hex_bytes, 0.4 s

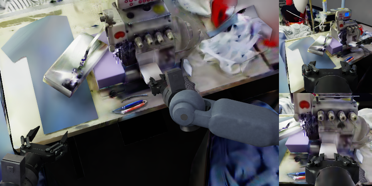R 56 1037 591, -25 67 70, 95 1 32, 31. L -244 919 352, 16 54 83, 98 0 -19, 81. Camera 1150, 0 89 46, 100 0 0

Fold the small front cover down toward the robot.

7F4801801800800800B26800800800800800800340
